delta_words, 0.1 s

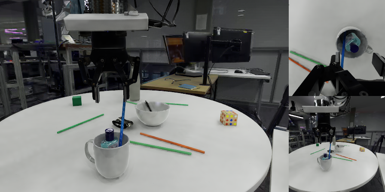R -76 110 405, 2 100 -2, -100 2 -7, 60. Camera 319, 0 25 97, 100 -1 0

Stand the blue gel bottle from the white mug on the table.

R left 9 down 14 away 2 tipaway 1 cw 3 tipleft 1 open 1
